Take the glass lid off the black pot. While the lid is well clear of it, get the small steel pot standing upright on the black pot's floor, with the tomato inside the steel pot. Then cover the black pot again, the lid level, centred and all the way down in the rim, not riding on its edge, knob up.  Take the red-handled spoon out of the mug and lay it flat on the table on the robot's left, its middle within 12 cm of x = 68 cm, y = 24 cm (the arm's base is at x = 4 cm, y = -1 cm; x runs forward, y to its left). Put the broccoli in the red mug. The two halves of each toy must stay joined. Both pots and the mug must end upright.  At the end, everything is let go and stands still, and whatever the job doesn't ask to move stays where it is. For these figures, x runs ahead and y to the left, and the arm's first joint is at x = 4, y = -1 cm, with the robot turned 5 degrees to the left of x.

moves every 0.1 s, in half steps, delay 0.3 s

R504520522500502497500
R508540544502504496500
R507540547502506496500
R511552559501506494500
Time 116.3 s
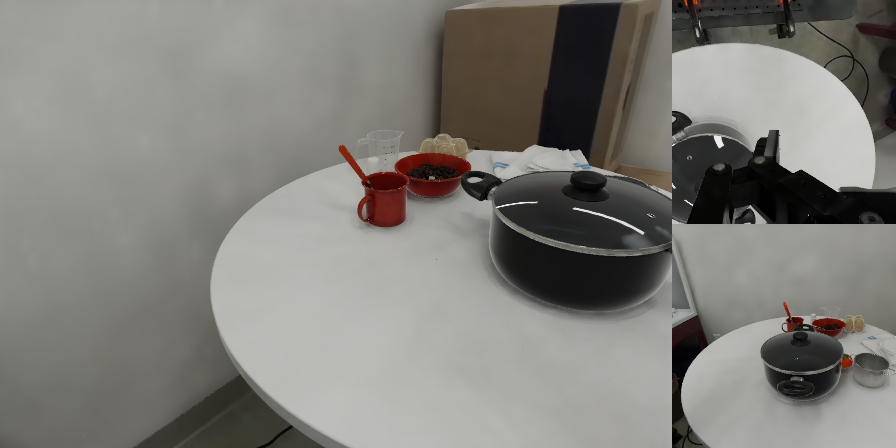C529 R571491321477597491408475470085e623438214

R516556568501508492500
R520562577503508490500
R517548560502506493500
R518550561502506493500
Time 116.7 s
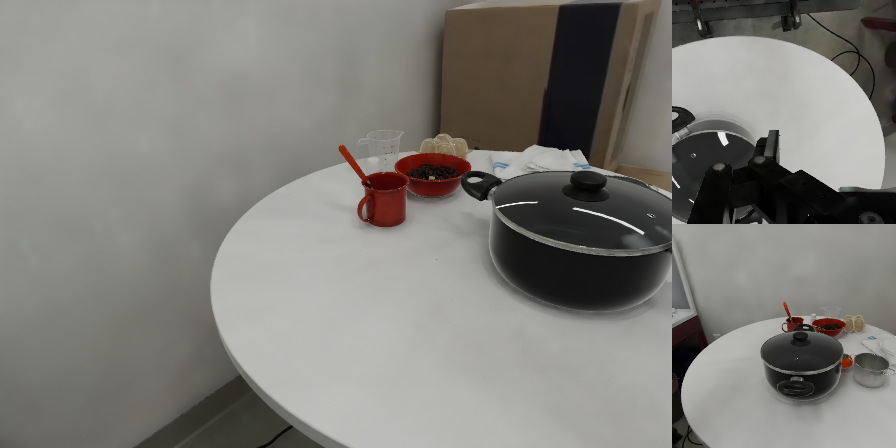C529 R571497327478597491407476472085e621435218

R519552566502506493500
R523558575504506492500
R520548560502504493500
R521550562501504492500
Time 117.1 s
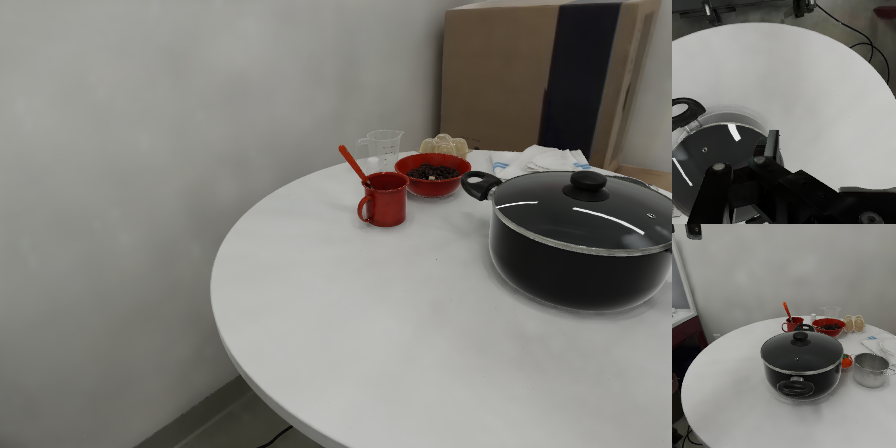C529 R572505336481598493405479476085e618431225

R520552567503504490500
R523556578504506492500
R519542563502504493500
R520544567502506493500
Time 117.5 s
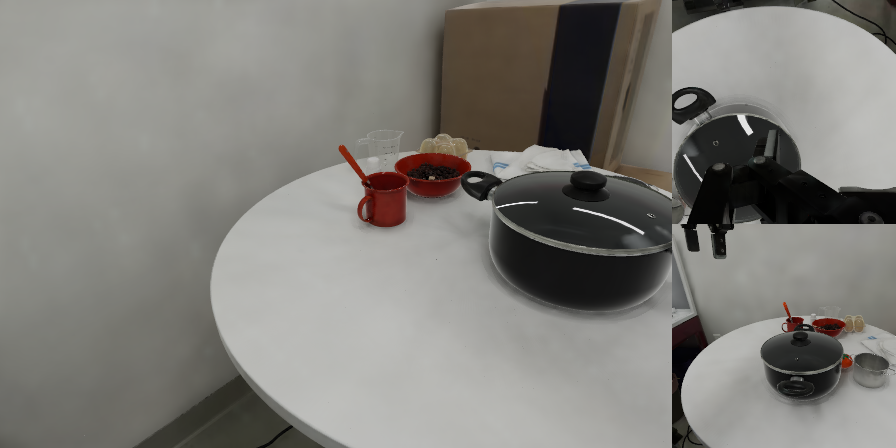C529 R574514345484598494404483479085e614427234

R519546573503506490500
R521554582503506490500
R519542566501504492500
R520546570501506492500
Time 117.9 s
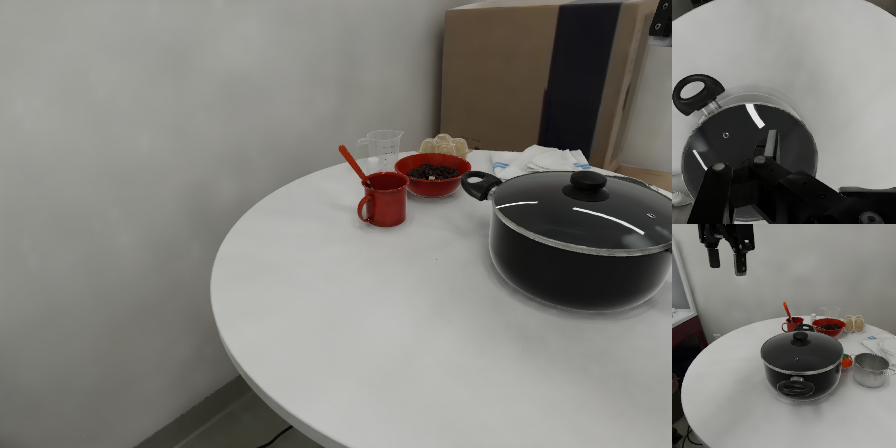C529 R575521352486599495403485482085e611424242

R519548576503506490500
R522554583503508490500
R518542568501506492500
R520546570501508492500
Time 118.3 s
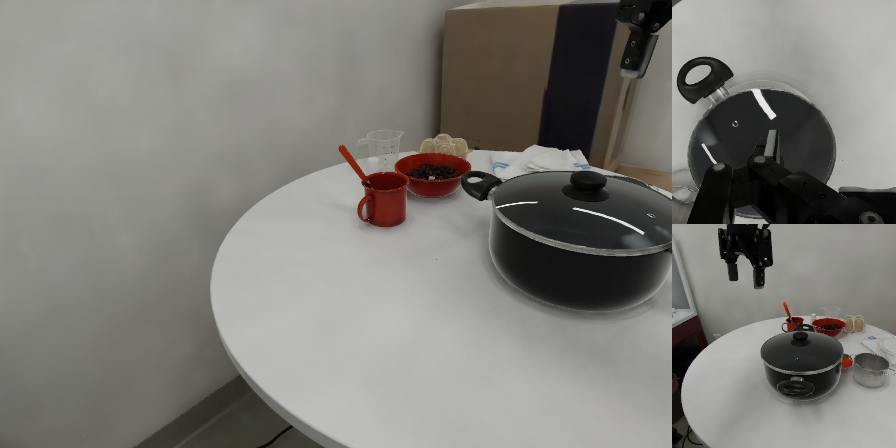C529 R576529360488599496402488484085e607423252

R519548576503508490500
R519554583503510490500
R517542567501508492500
R518546571501508492500
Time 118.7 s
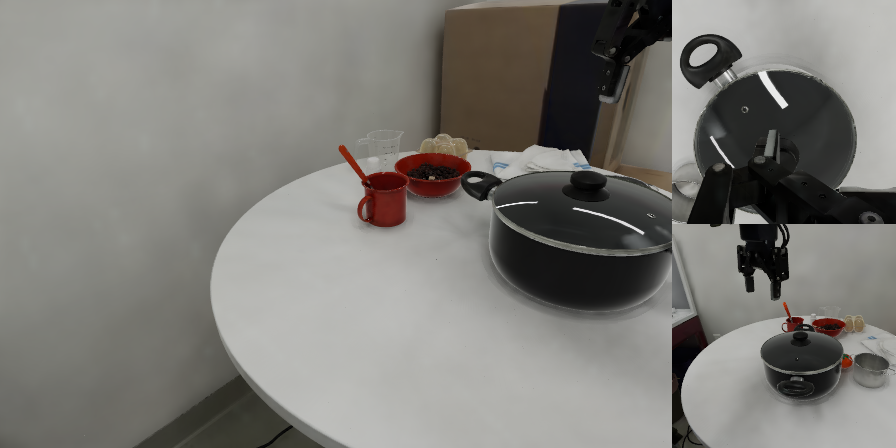C529 R578537370491600497401491487085e603423264

R516548575503510490500
R517550580503510490500
R516544568503508490500
R515540564502508493500
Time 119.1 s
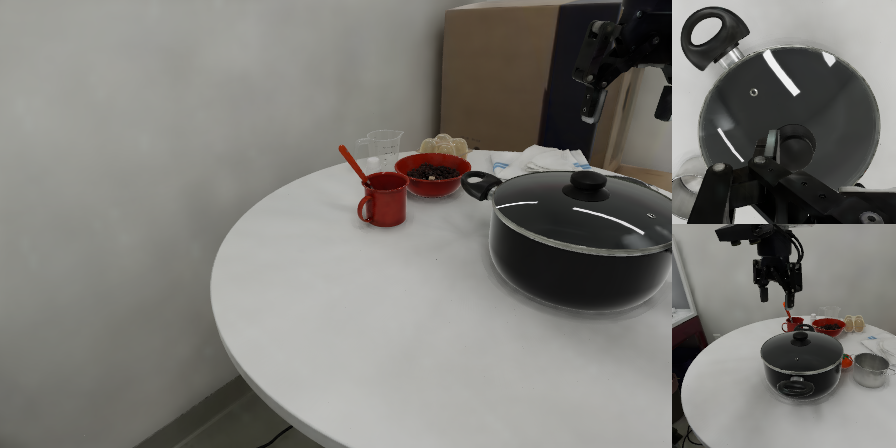C529 R579544377494600498401494490085e600424274

R515532556502508493500
R514526549502506493500
R512520543504506495500
R511516539504506495500
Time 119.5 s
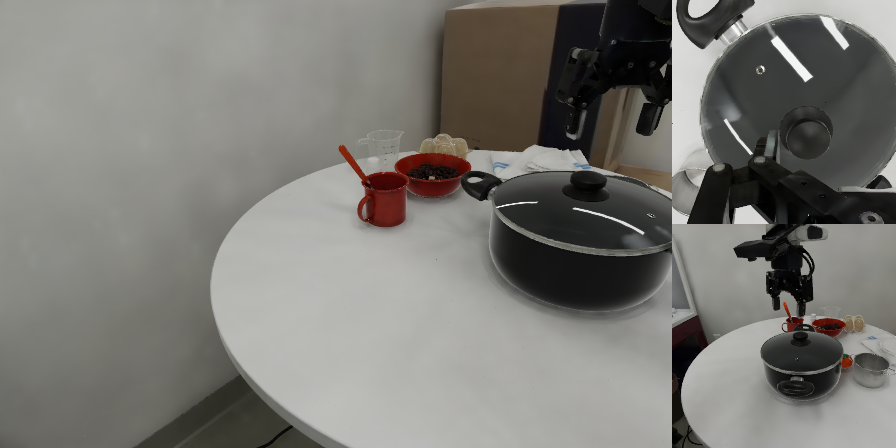C529 R581551385497600498400497493085e596427283

R511512534502506496500
R511510532502506496500
R510510530502504496500
R510510530502504496500
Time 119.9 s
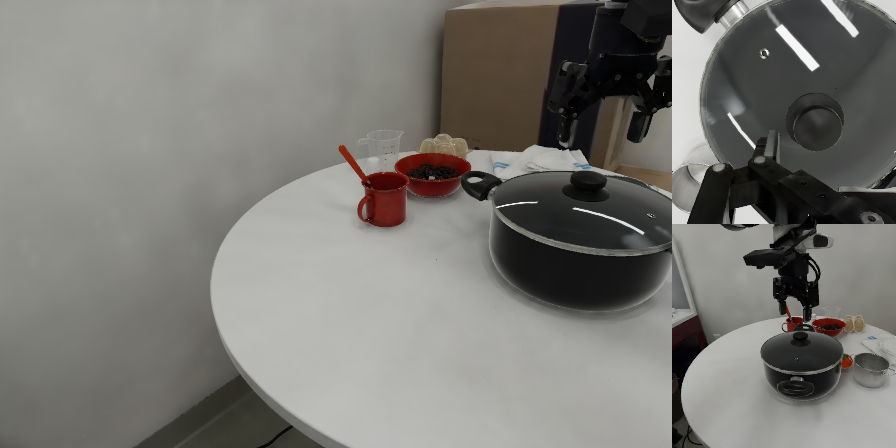C529 R581554389498600499400498494085e595428288

R509508526502504496500
R509504523503504498500
R509502518
R508498517
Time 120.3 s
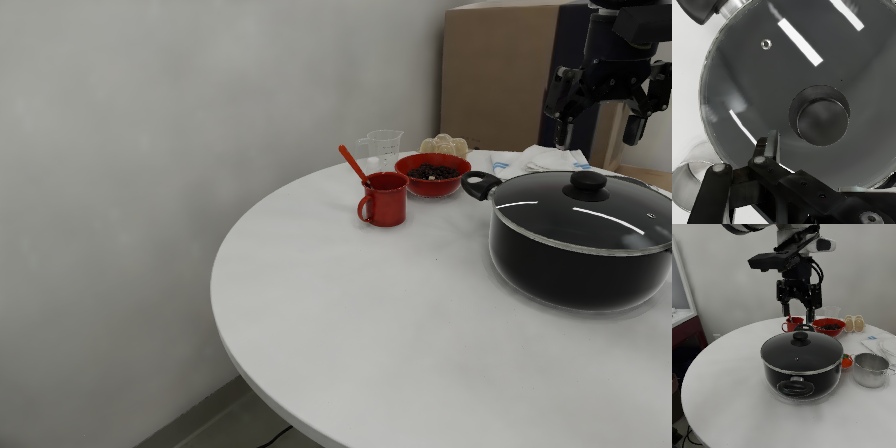C529 R581556391499600498400499495085e594429290

R508498514
R507496512
R506498511
R503500508
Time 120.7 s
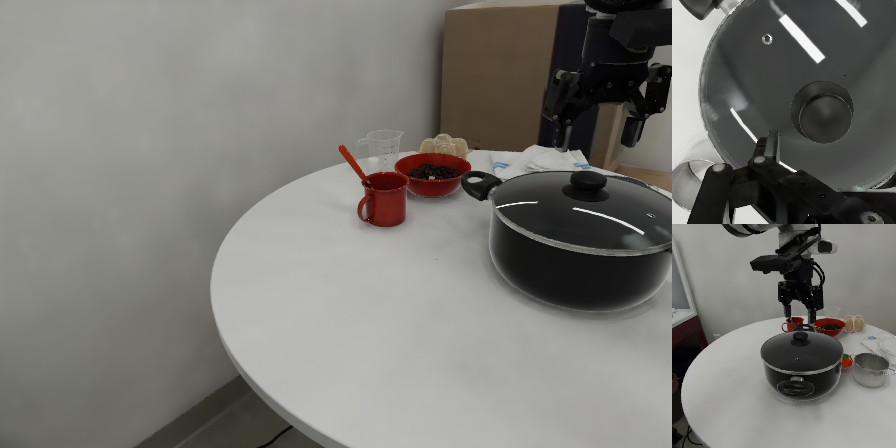C529 R582556392499600499400499495085e594430291

R501500504
hold
hold
hold
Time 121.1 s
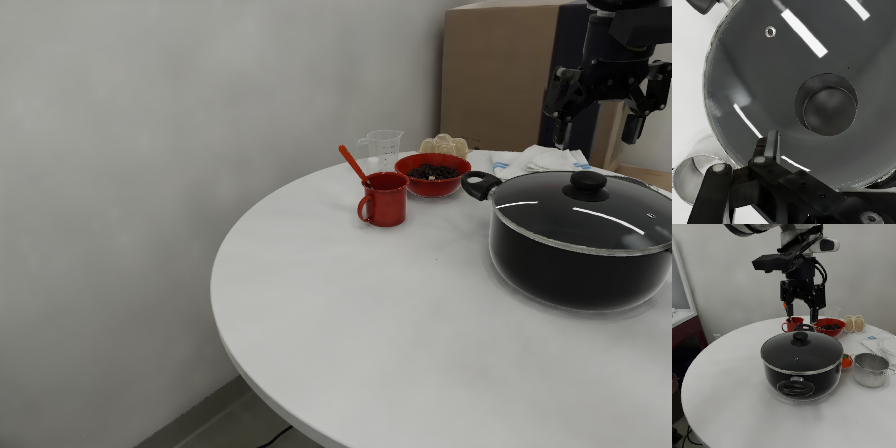C529 R583556393500600500400500496085e594430292

hold
R499518496
R501532494
R501542492
R502544489
R500538490
R500530490
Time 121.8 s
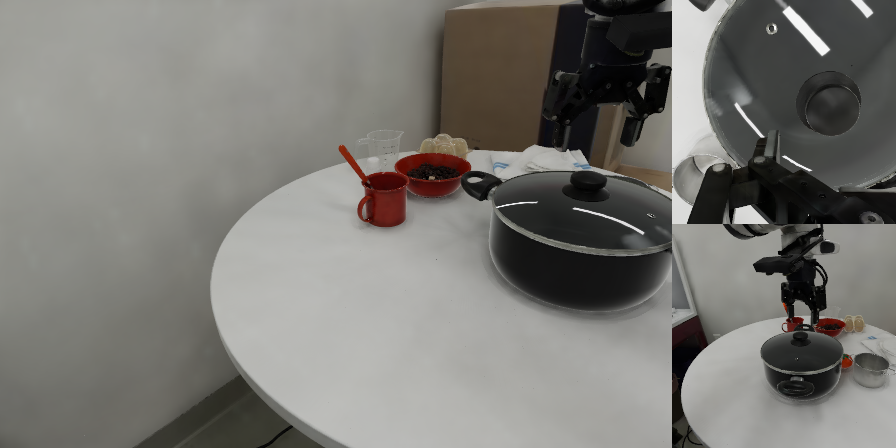C529 R583559394501600500400501496085e593431293

R497522490
R497520490
R497520490
R497520490
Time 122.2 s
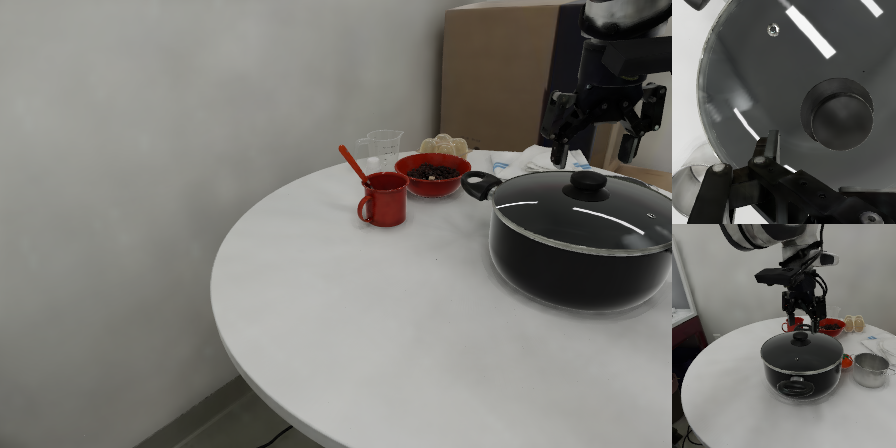C529 R583564394502600500400502496085e592432296

R496514488
R494510489
R494504489
R494502489
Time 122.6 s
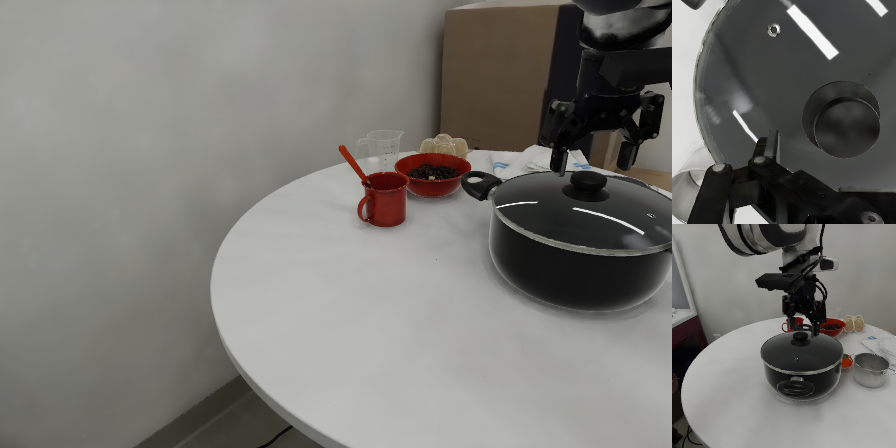C529 R584566394502600500400502496085e592433297

R496500491
R496500491
R496500491
R497498492
R498496494
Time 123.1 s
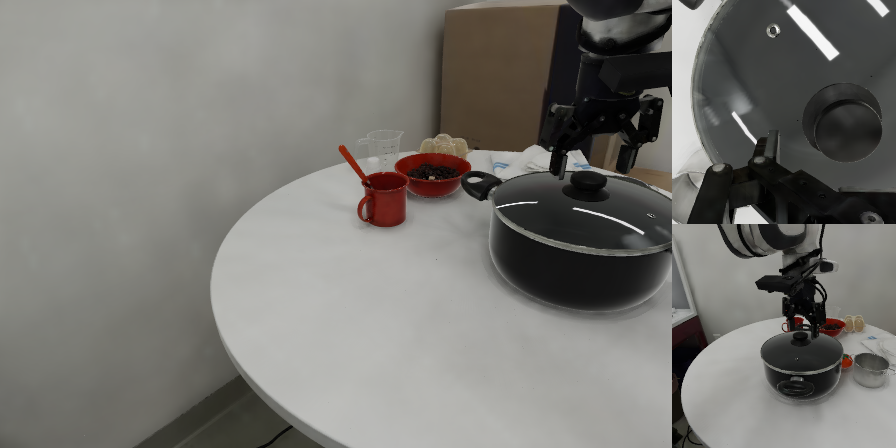C529 R583567393501600500400501497085e592433298

R499494496
R499494496
R499494496
R500494497
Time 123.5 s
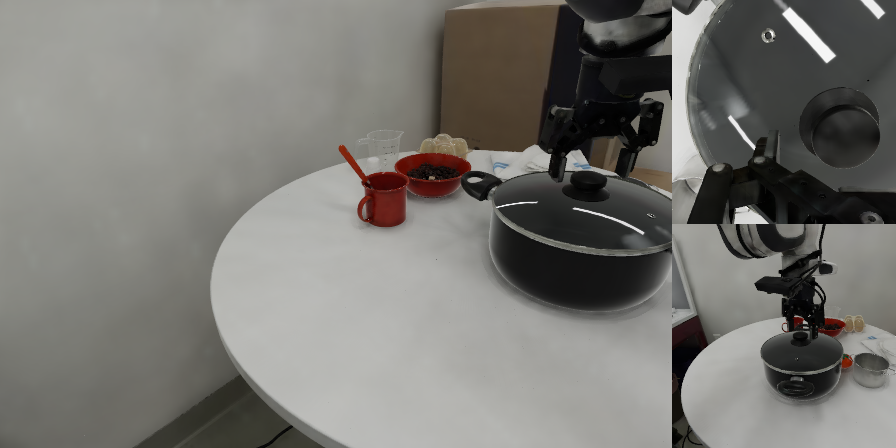C529 R583568393500600500400500497085e592433297

R500496497
hold
hold
hold
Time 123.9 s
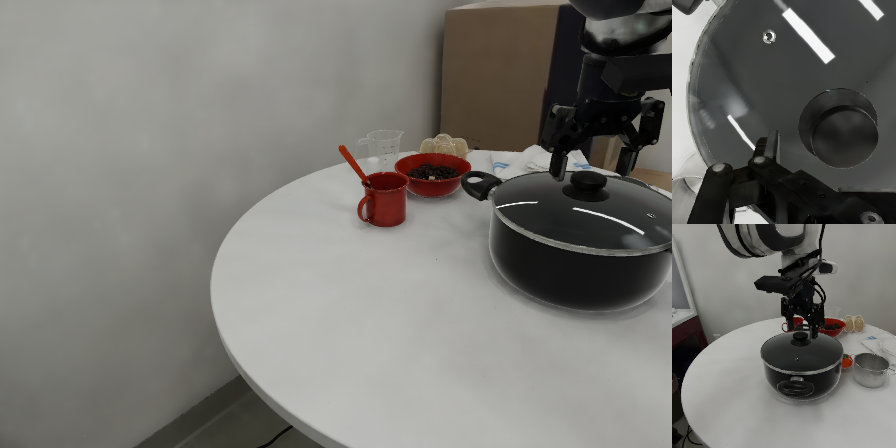C529 R583567392500600500400500496085e592433297

hold
hold
R501500502499500498460
R501502502499500498460
R501500502499500498460
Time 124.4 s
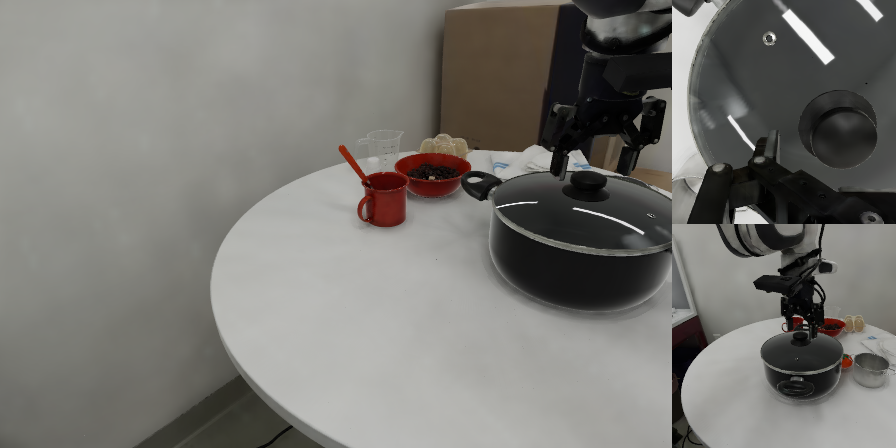C529 R583567392500600500400500496085e592433297

R500500503499500498460
R501500502499500498460
R501500502499500498460
R501502502499500498460
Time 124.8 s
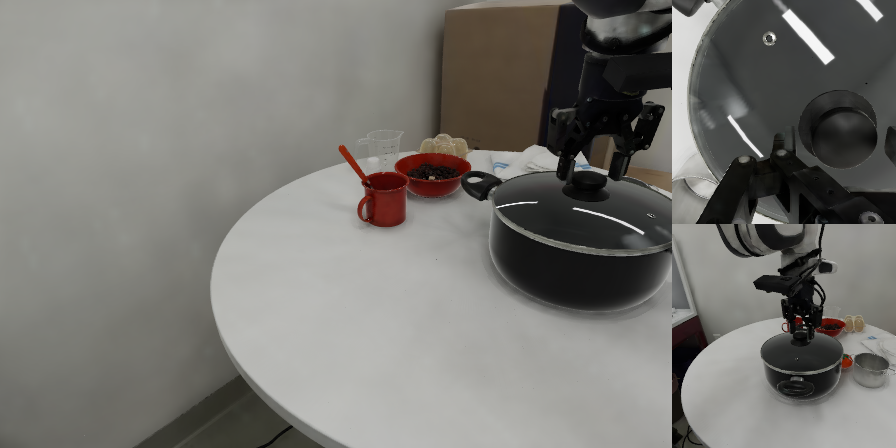C529 R583567392500600500400500496055e592433297

R501502502499500498460
R501502502499500498460
R501502502499500498460
hold
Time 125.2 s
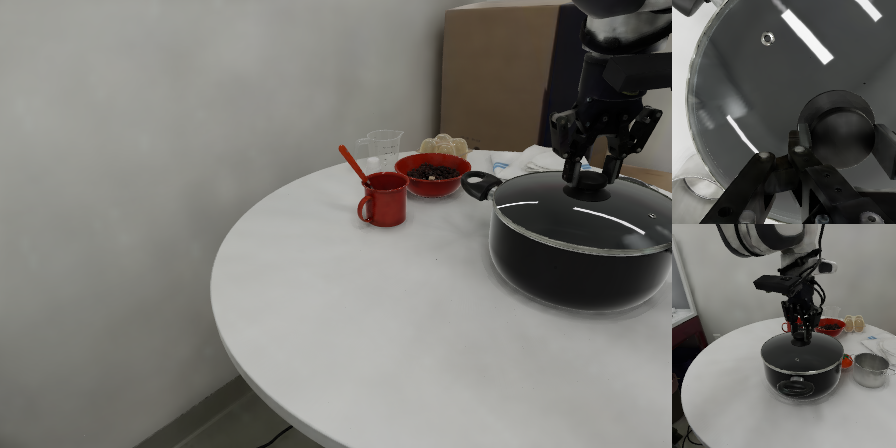C529 R583567392500600500400500496046e592433297

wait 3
R492472493500502500490
R483444488500504500490
R462436469500508500490
R441432454503512500490
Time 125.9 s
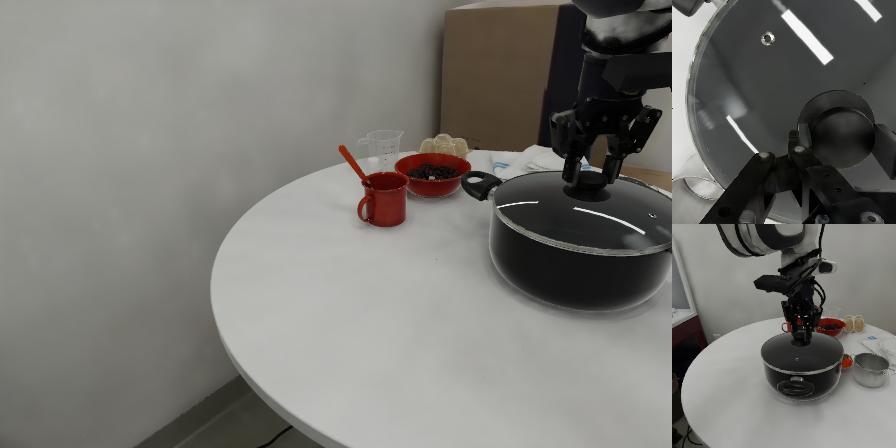C529 R583567392500600499400500496046e592432296

R428434439506514501490
R440446442505512504490
R441456434505512504490
R442462431505512504490
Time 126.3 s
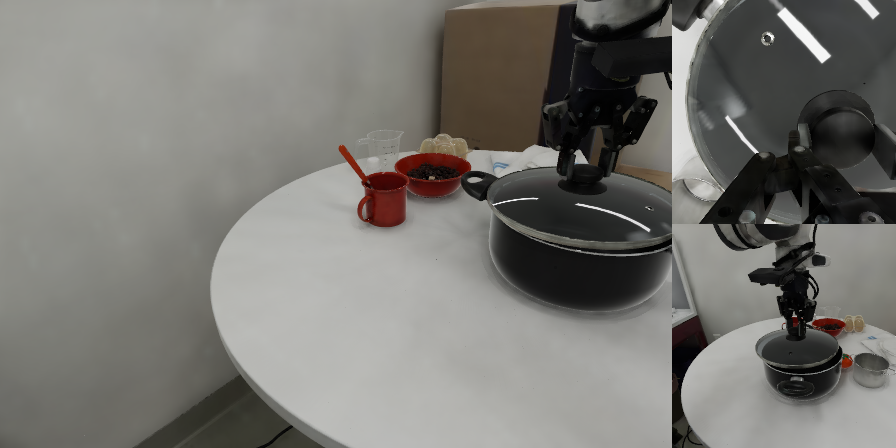C529 R575561388502600498400502500046e592430292

R436464428505514504490
R446466438505512504490
R442466436505512504490
R441468434505512504490
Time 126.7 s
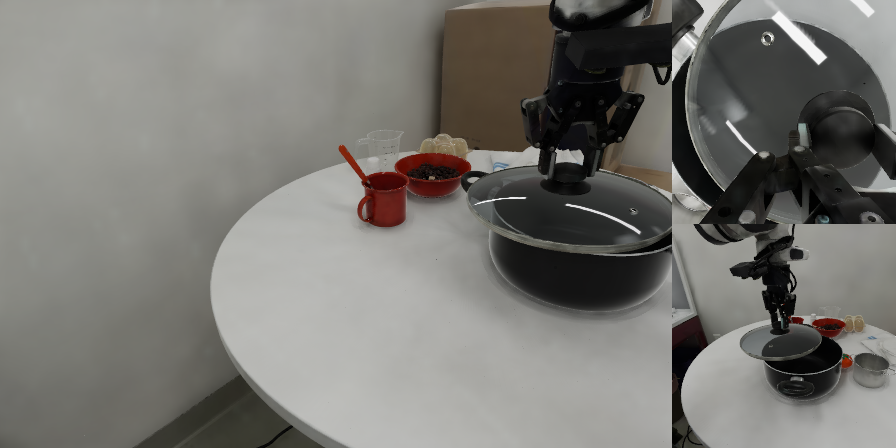C529 R567559381502600497400502504046e592428287

R435468429505512504490
R446470441507510502490
R444470437507512502490
R441470437507514502490
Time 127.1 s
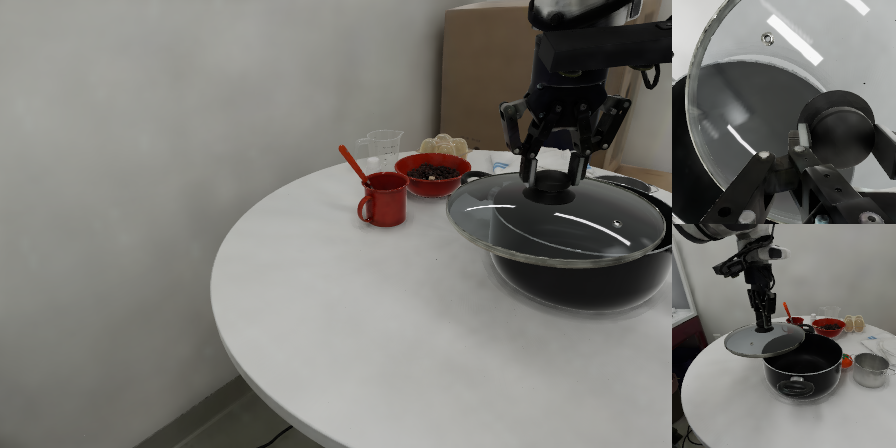C529 R558558373502600497400502508046e592427282

R434472432505514504490
R447472442506512505490
R446480441506512505490
R445486439506512505490
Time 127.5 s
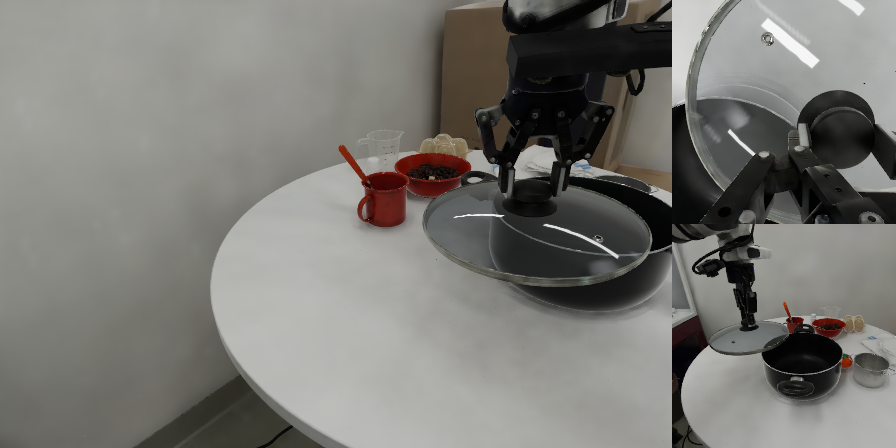C529 R549557364502600497401503513046e591425278

R436492433506514505490
R445492446506512505490
R446506451506512505490
R448518454508512507490
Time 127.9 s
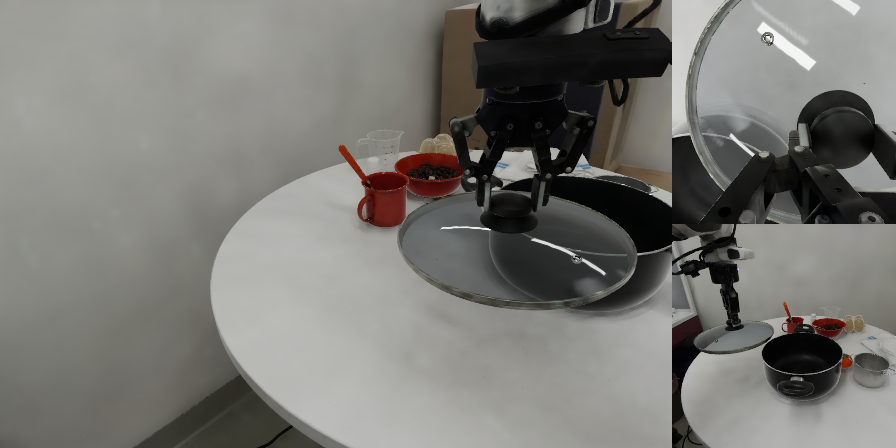C529 R540557356503600497402503517046e591425275

R444532452508514507490
R454530462508512507490
R457546469506512505490
R463560477506514505490
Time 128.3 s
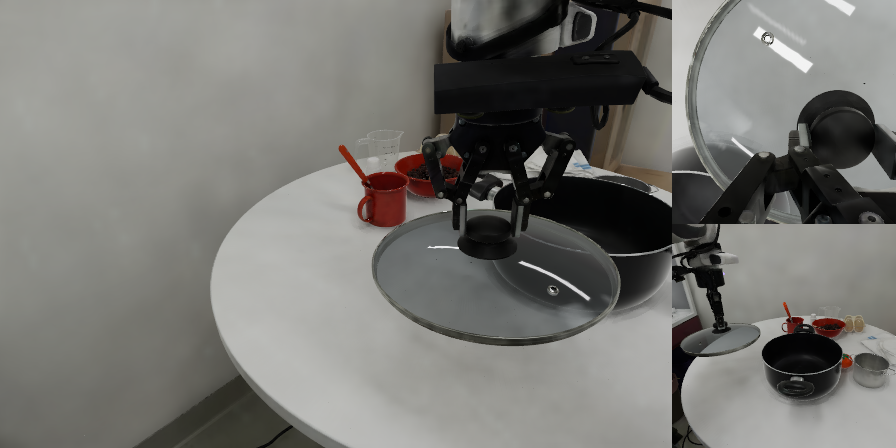C529 R532561347503600497403503522046e588425275

R466574481506514505490
R472562486506512505490
R476566491505512504490
R480564497505512504490
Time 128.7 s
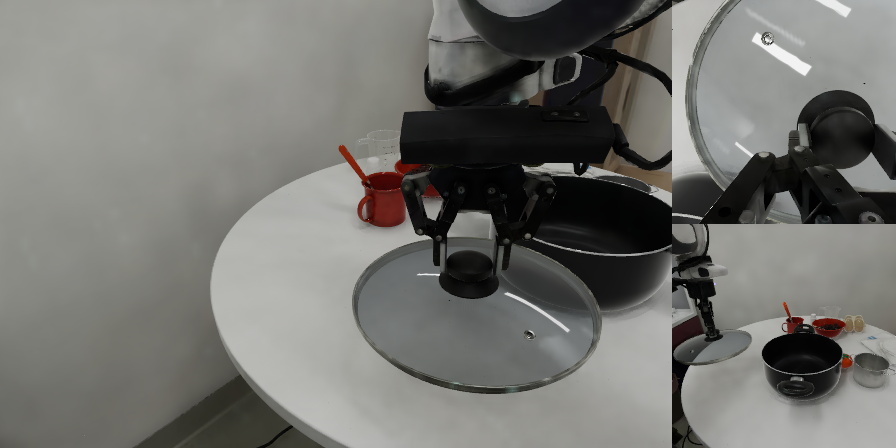C529 R527571343502600498404503527046e584427279

R483560500505512506490
R485554504505510506490
R485538506505508506490
R487528510506508505490
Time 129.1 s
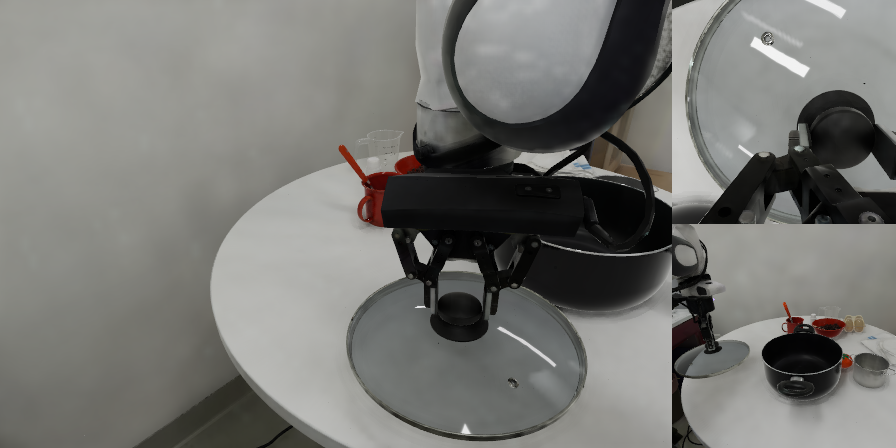C529 R526582341503600497405503531046e578430285

R487520512506506505490
R487516512506506505490
R490514513506506505490
R491512512506504505490
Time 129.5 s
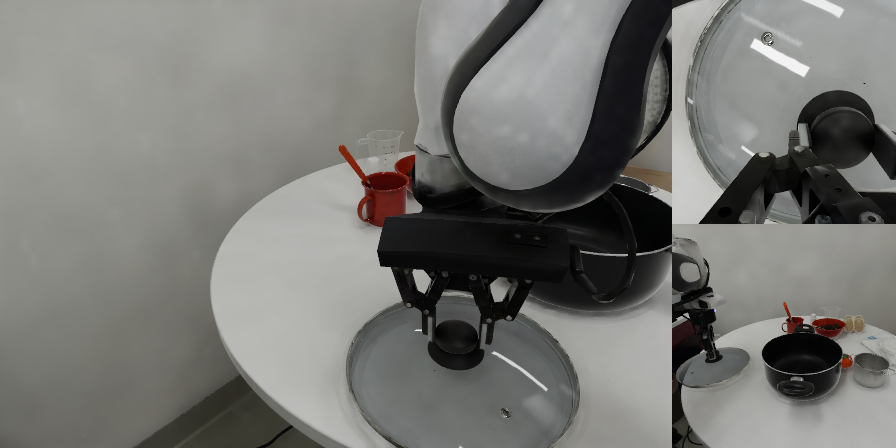C529 R525588340502600497405503532046e575433290

R491510512506504505490
R491510512505504504490
R491506512505504504490
R491502512505504504490
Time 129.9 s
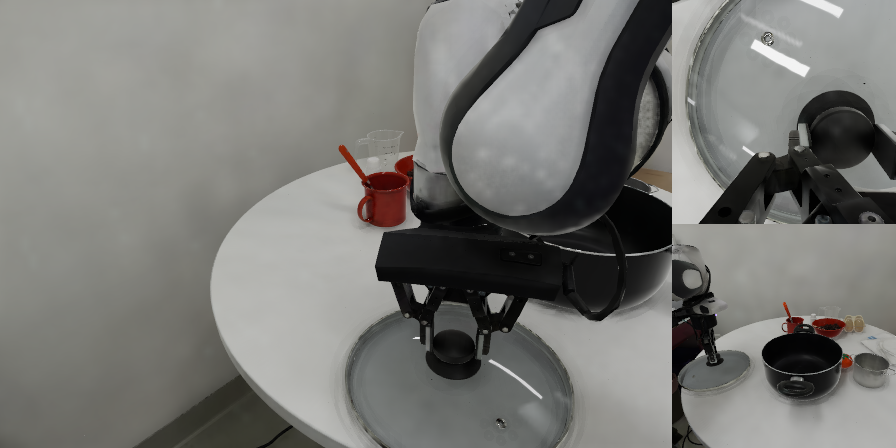C529 R525591340502600497406503533046e573435292

R494500509505504504490
R496500508505504504490
R496500508505504504490
R498500507505504504521
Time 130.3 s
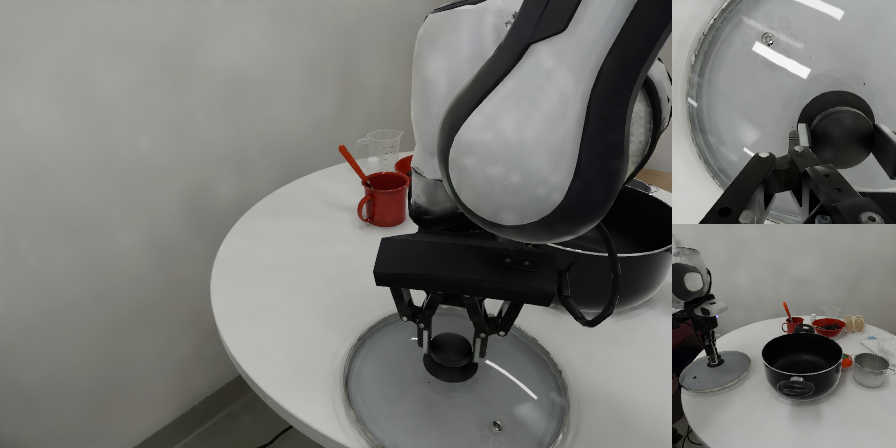C529 R525592341502600497406502533046e572436293

R498498504504504502521
R498498501504504502521
R502498499503502500514
R502498496500500500506
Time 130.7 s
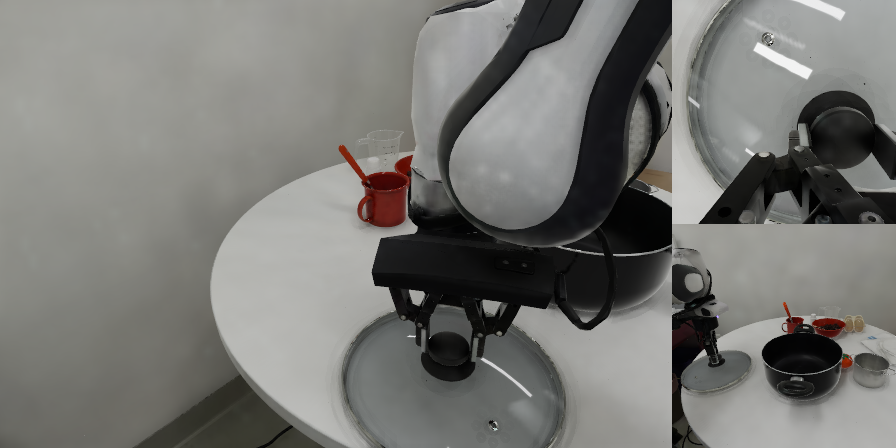C529 R524592342501600499406501534052e572436293

R505500494
R505500494
R505498496
R503498498
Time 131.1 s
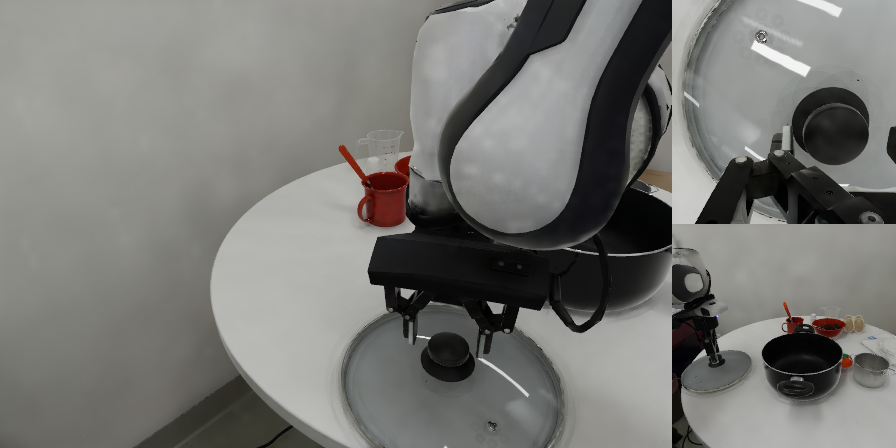C529 R523592342500600500406500535067e571436293

R502496499
hold
hold
hold
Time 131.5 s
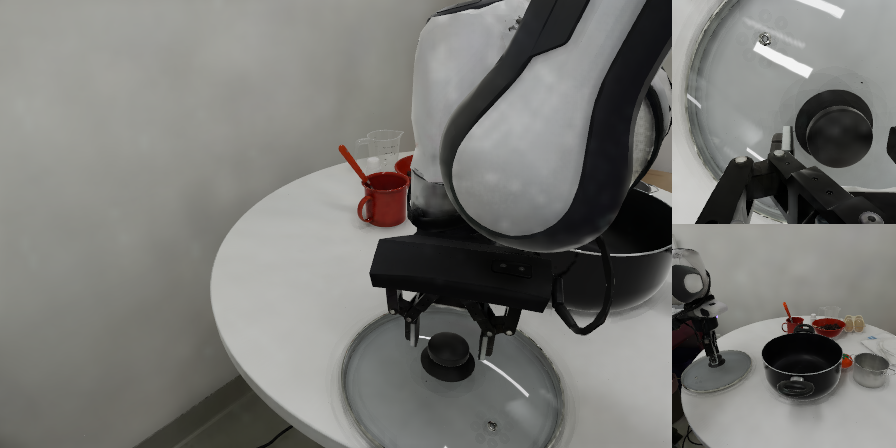C529 R524592342500600500406500535067e572436292

hold
hold
hold
hold
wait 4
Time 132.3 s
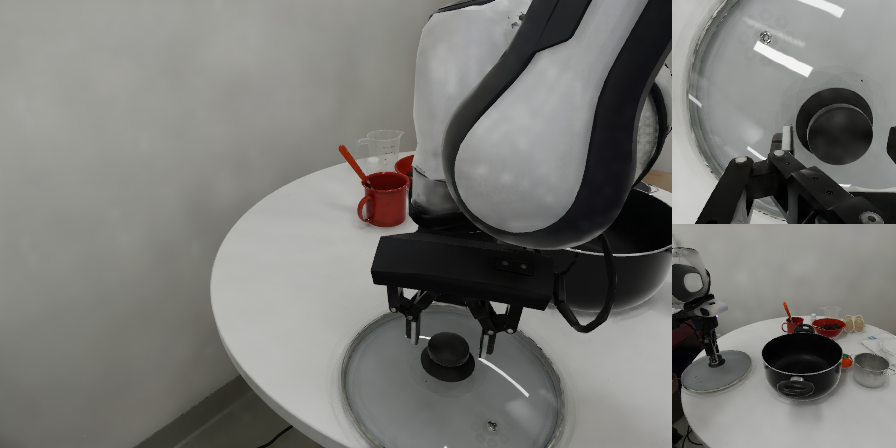C529 R524592342500600500406500535067e572435292

R502466499
R503432500500502500500
R527398520500508500500
R551376535500512500500
R571392545500512500494
R581420549500510500494
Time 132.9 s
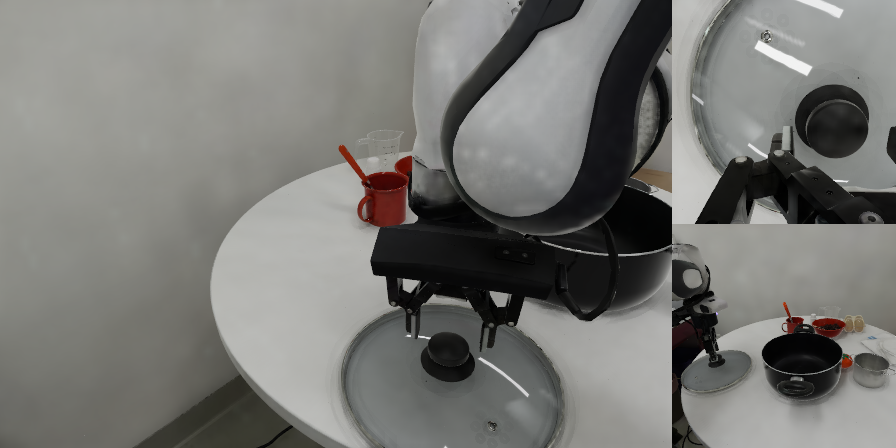C529 R525584344501600500407501536067e577432288

R581446549500510500495
R562472536498508501500
R559486539498508501500
R559492543498508501500
